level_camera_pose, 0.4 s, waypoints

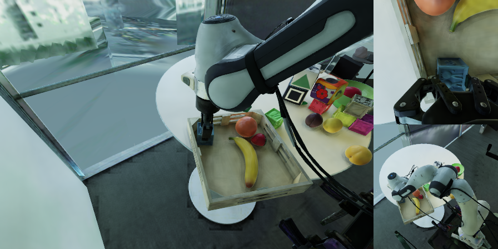R 63 460 407, 0 100 0, -6 0 -100, 50. Camera 503, 0 72 69, 100 0 0
R516615352500600500494500400050

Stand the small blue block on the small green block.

R516615351500600499494499400011
